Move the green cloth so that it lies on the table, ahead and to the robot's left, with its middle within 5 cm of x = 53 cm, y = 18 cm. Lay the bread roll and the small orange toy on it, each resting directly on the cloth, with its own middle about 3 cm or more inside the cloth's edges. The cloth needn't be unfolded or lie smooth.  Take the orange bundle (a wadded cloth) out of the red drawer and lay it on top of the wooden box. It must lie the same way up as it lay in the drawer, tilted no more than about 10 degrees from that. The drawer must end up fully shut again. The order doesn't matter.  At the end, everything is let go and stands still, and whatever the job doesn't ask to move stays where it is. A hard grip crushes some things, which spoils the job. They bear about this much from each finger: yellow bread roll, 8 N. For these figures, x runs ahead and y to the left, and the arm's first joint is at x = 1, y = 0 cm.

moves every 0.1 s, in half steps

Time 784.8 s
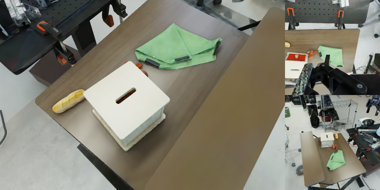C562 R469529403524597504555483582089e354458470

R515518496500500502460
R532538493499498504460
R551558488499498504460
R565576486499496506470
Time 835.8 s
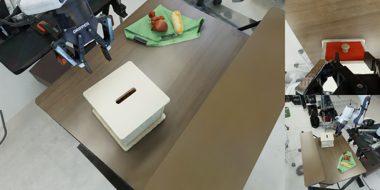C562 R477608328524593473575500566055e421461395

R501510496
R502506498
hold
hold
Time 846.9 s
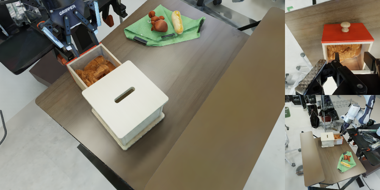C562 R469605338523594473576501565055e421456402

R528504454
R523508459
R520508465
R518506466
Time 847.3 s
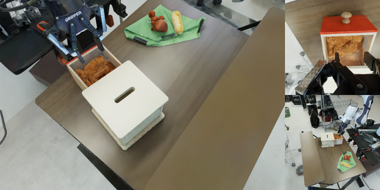C562 R472606334523594473576501565055e421458399

R517504468
R515504468
R515504470
R515504470
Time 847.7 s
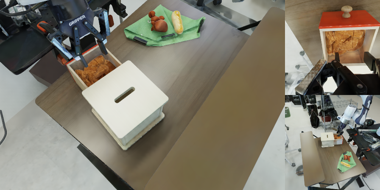C562 R474606332523594473576501565055e422459398

R512504474
R507502479
R503502482
R501502484
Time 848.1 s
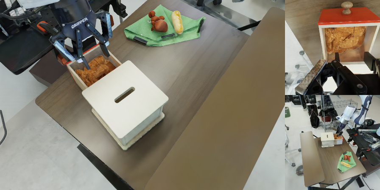C562 R475607331523594473576501565055e422460397

R500500486
R500500486
R500500488
R500500490
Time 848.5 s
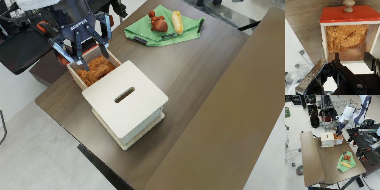C562 R475607329523593473576500565055e421460396

R503502496
hold
hold
hold
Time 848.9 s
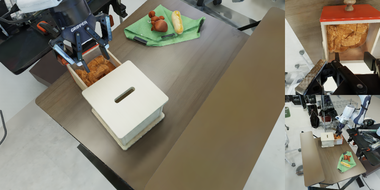C562 R476607329523593473576500565055e421461395

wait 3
R498516502
R495534503
R495546503
R498552502
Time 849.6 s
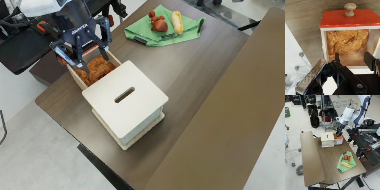C562 R475611330522594474575500566055e423462394

R503548496
R503544492
R504528490
R504516488
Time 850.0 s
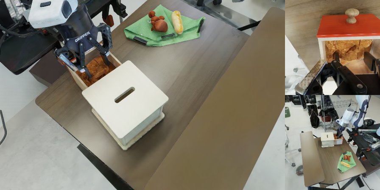C562 R474617331522594475575500566055e426466391

R504506488
R504502490
R503502492496500497460
R503502494496500497460
